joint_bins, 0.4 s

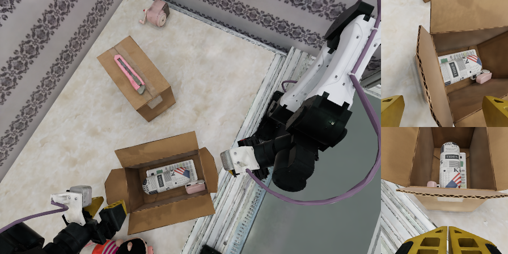R joints 86 57 53 -47 29 34, 98 -47 211, 52 50 -69, 67 -74 -3, 0. L joints 0 106 102 -88 42 56, 327 177 217, -7 -65 -75, -83 -38 41, 67. Camera 171 6 767, 11 -17 -98, -89 -46 -2

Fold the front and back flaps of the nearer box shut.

106 146 137 145 115 110 0 115 109 107 141 128 109 183
